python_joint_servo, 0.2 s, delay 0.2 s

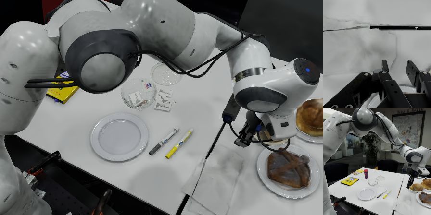R joints -21 40 -17 -95 26 120 30, 538 -329 120, -4 26 -96, 99 14 0, 34. Camera -74 -500 1023, 49 37 -79, 60 -80 0
arm.servo_j([-0.361, 0.690, -0.300, -1.652, 0.450, 2.094, 0.527])
arm.gripper.move(0.034)

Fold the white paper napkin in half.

arm.servo_j([-0.361, 0.736, -0.283, -1.648, 0.471, 2.140, 0.524])
arm.gripper.move(0.035)
